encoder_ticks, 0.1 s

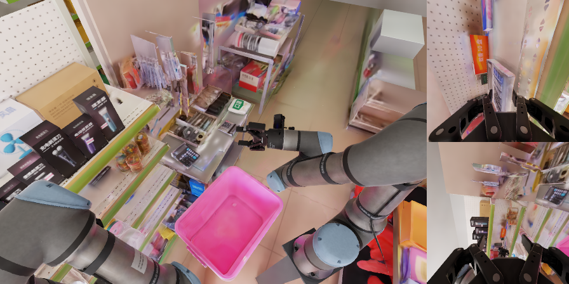R joints -83 -100 -143 50 134 75, 452 -194 547, 61 77 -17, -3 -18 -98, 88. L joints -51 -126 -149 66 102 91, 431 554 334, 53 70 -48, -39 -30 -87, 48. Camera 16 107 1186, 56 -26 -79, -42 -91 0
1100,911,418,2613,3574,2904,88,1470,612,355,2794,3210,3079,48

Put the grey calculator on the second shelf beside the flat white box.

1100,911,418,2613,3574,2904,87,1470,654,331,2728,3210,3079,50
